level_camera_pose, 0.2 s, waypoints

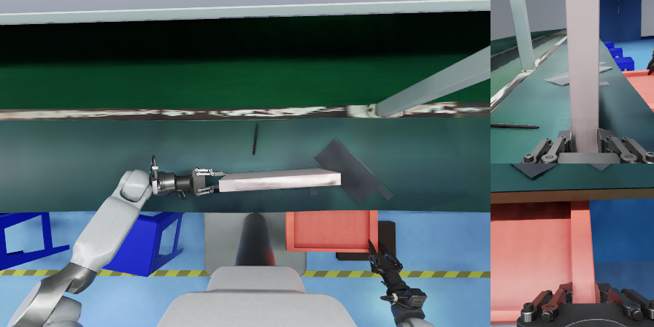R 429 889 -260, 0 82 58, 100 0 0, 28. L -84 808 -33, 97 24 7, 6 7 -100, 30. Camera 849, -4 100 2, 100 4 0
R607722185500582558600500500028 L479702242597524507506507400030

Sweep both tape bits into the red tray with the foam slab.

R607722185499581558600501501000 L479702242597525500498507400000
